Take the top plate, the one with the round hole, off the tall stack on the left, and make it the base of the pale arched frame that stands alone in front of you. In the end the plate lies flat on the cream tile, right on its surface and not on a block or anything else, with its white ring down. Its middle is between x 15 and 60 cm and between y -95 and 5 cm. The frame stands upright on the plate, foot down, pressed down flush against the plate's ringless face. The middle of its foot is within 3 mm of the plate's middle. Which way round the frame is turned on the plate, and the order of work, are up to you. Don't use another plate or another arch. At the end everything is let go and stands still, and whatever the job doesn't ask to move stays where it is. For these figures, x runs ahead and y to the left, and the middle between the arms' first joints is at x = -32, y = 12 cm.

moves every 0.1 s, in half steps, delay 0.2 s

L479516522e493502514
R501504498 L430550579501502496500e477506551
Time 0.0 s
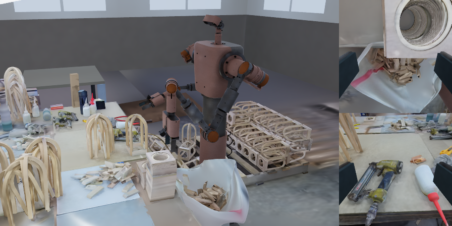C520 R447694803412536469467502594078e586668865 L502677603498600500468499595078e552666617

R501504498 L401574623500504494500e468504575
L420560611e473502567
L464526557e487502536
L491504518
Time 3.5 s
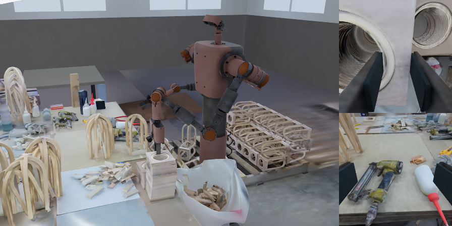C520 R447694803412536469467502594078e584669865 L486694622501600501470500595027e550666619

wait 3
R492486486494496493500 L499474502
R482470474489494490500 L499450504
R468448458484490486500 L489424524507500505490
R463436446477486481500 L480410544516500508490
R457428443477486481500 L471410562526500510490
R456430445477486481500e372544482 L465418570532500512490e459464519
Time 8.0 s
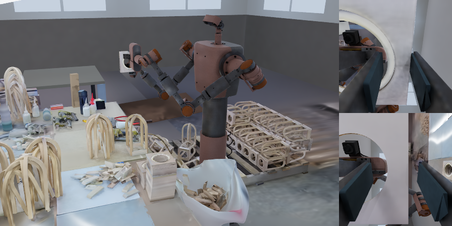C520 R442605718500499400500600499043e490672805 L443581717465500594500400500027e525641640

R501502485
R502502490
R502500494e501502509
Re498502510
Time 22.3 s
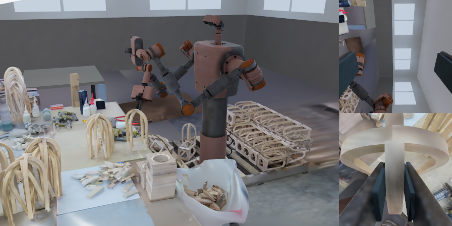C520 R450672732478583449409500541015e484672825 L447571704465500594501400500078e524635626

R455458562
R458482561
R461494560
R476498536
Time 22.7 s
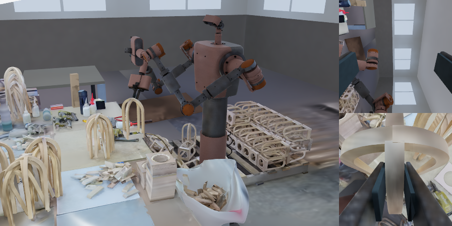C520 R442661743477582447408500539015e477666826 L447571704465500594501400500078e524635626

R475498538
R468494552
R460494562
R476496536
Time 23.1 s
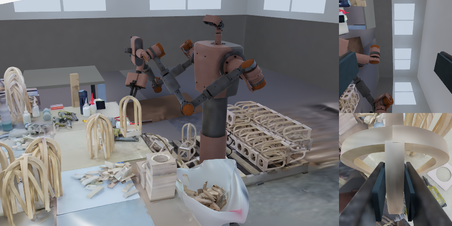C520 R436660753477582448408500540015e476665834 L447571704465500594501400500078e524635626

R476496536
R467496549
R458496561
R476498536
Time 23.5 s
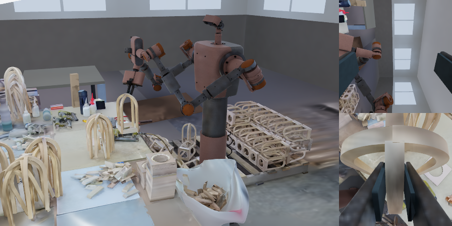C520 R430660762477582448408500539015e476663840 L447571704465500594501400500078e524635626

R468498529
R453498536
R441498544
R436498529
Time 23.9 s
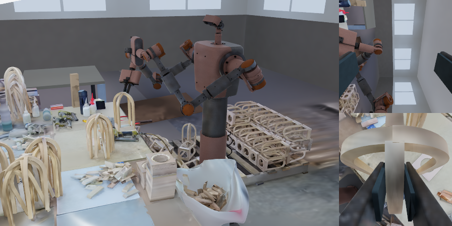C520 R422660770477582448408500539015e475661846 L447571704465500594501400500078e524635626

R431500515
R430502510
R432504500
R432504488
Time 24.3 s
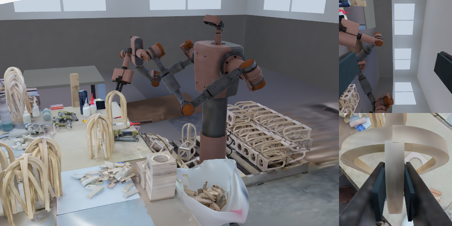C520 R408660775477582448408500540015e471657847 L447571704465500594501400500078e524635626

R432504483
R459502489
R460506487
R443510481
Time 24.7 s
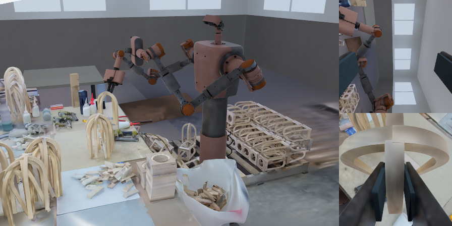C520 R395661773477582448409500540015e466652843 L447571704465500594501400500078e524635626

R434510478
R462506488
R478524492e502506477
R478540492e508514478
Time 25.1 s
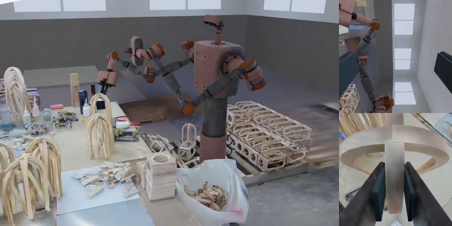C520 R385663769477582448409500541015e463649838 L447571704465500594501400500078e524635626

R480542490
R484534492
R489522496
R496520499
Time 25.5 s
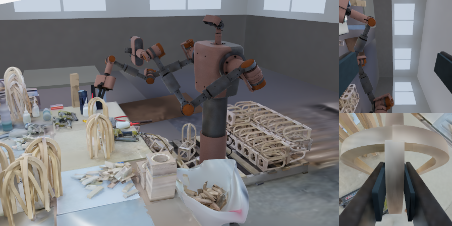C520 R380671768477582448409500540015e463650835 L447571704465500594501400500078e524635626

R500518500
R500518500
R501516498
R501512498e508512490
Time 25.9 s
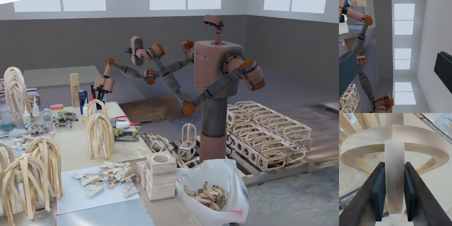C520 R380675768477582448409500541015e464651835 L447571704465500594501400500078e524635626

R500512500e509512488
R501512498
R501510498
R501504498
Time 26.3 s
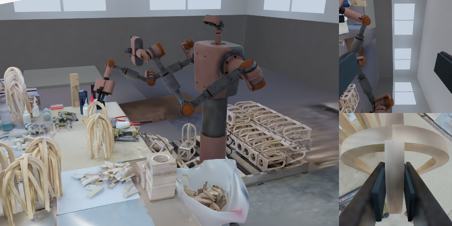C520 R380677768477582448409500540015e465653834 L447571704465500594501400500078e524635626

hold
hold
hold
R499506502
